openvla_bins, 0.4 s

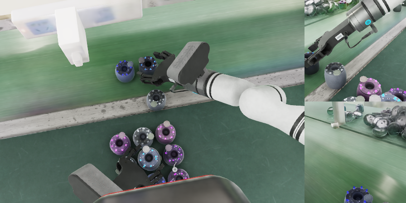R -5 -94 792, -66 -29 70, 60 -76 25, 64. L -11 135 698, 52 -42 74, 76 63 -17, 62. Camera 783, 0 -29 -96

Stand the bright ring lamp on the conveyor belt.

146 146 94 131 125 128 255 125 122 124 128 128 127 133
